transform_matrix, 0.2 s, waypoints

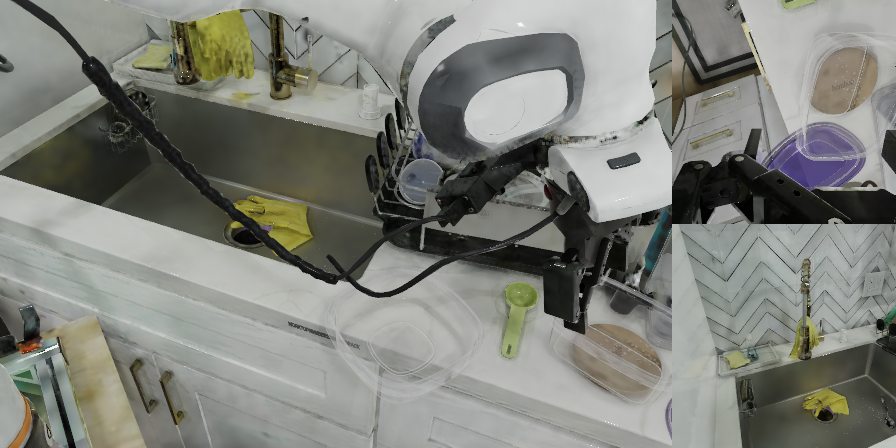R 583 -283 150, 23 -20 -95, 94 30 17, 88. Camera 166 -468 562, 40 65 -64, 85 -52 0
matrix: -0.248 0.940 0.234 0.583 0.935 0.295 -0.197 -0.283 -0.254 0.170 -0.952 0.150; gripper: 0.088

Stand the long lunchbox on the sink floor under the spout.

matrix: -0.237 0.944 0.228 0.586 0.935 0.285 -0.209 -0.289 -0.262 0.164 -0.951 0.151
